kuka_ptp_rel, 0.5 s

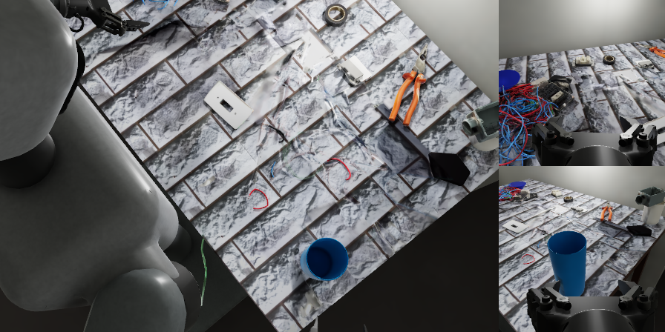R joints 45 -60 -92 107 34 5 -66, 197 -429 174, 62 52 -58, 64 -76 0, 89. L joints 117 -69 -72 -135 -24 33 32, 290 335 199, 77 -22 -60, -27 -96 1, 89. Camera 106 -268 1149, 15 18 -97, 78 -63 0

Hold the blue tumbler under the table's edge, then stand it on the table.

R: PTP_REL {A1 5.43, A2 -4.12, A3 -10.35, A4 6.29, A5 -9.20, A6 -2.70, A7 7.33}
